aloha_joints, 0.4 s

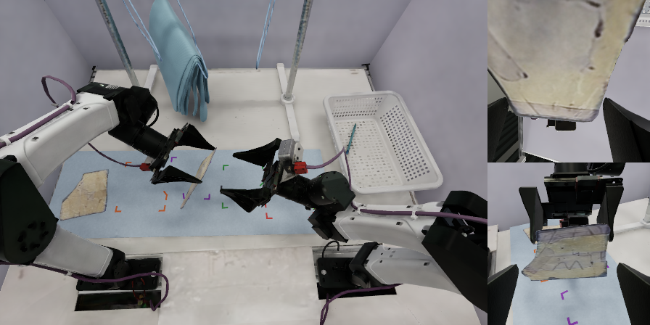R joints 46 83 17 80 -26 11, 199 15 221, 29 93 23, 96 -28 -8, 90. L joints -13 96 71 -75 56 -83, 225 89 210, -28 -79 -55, 96 -29 -7, 84. Camera -10 7 692, 44 -3 -90, -1 -100 3
[-0.224, 1.668, 1.239, -1.306, 0.979, -1.447, 0.92, 0.796, 1.441, 0.304, 1.401, -0.462, 0.197, 0.99]

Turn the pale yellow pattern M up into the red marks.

[-0.233, 1.667, 1.215, -1.276, 1.042, -1.481, 0.48, 0.827, 1.467, 0.377, 1.358, -0.407, 0.194, 1.00]
